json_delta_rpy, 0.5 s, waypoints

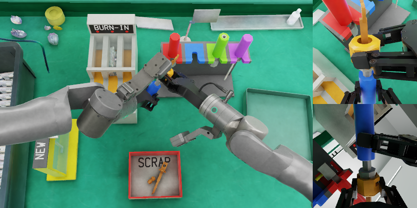R 488 -23 228, 74 64 -22, -38 67 64, 36. L 460 18 172, 52 -40 -76, -71 -70 -11, 26. Camera 155 24 838, 38 -3 -93, -2 -100 2

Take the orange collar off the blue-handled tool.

{"right": {"position": {"x": 1.0, "y": -2.0, "z": 0.1}, "rotation": {"roll": 5.7, "pitch": -9.0, "yaw": 11.8}, "grip": 0.00}, "left": {"position": {"x": 1.7, "y": 1.9, "z": -0.6}, "rotation": {"roll": -8.0, "pitch": 8.2, "yaw": -14.6}, "grip": 0.00}}
